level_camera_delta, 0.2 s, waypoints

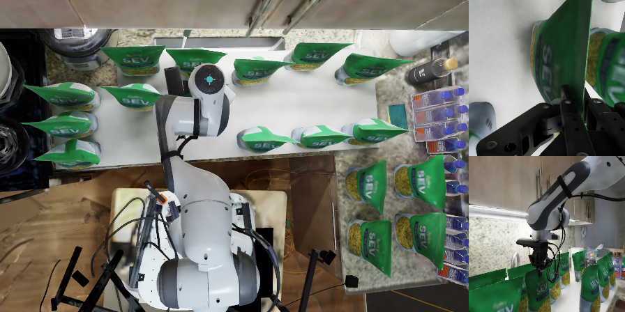R 100 1247 242, 1 99 13, -17 -12 98, 11. Camera 1520, 17 99 2, 99 -17 0

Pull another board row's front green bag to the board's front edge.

R501484499500500500489
